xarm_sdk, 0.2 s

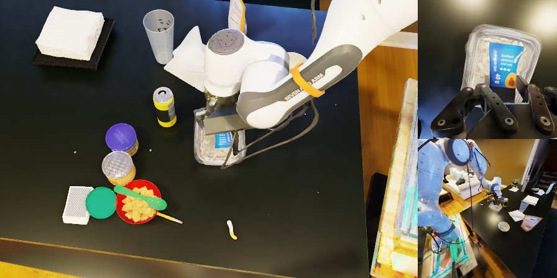R 604 128 116, -1 1 -100, 85 53 0, 49. Camera 463 601 1011, 16 -43 -89, -93 -36 1
arm.set_servo_cartesian([604.1, 127.9, 116.0, 180.0, -0.8, 121.9])
arm.set_gripper_position(472)

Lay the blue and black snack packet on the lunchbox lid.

arm.set_servo_cartesian([603.8, 127.0, 98.1, 180.3, -0.5, 119.6])
arm.set_gripper_position(466)
